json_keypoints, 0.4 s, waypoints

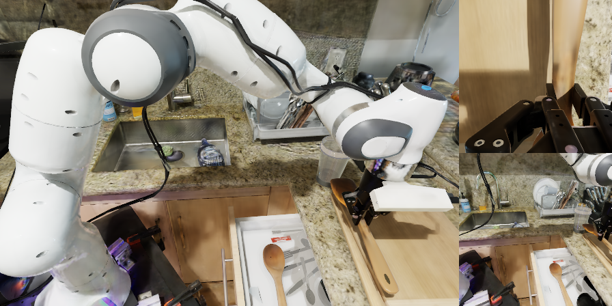R 570 -343 258, 1 0 -100, -75 66 0, 25. Camera 53 -447 779, 51 61 -61, 77 -64 0
{"arm": {"points": [568.9, -343.8, 378.1, 586.5, -358.0, 258.1, 552.8, -328.7, 258.0]}}

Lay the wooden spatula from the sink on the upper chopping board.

{"arm": {"points": [637.7, -403.4, 362.8, 645.5, -410.5, 242.9, 630.3, -397.5, 242.8]}}
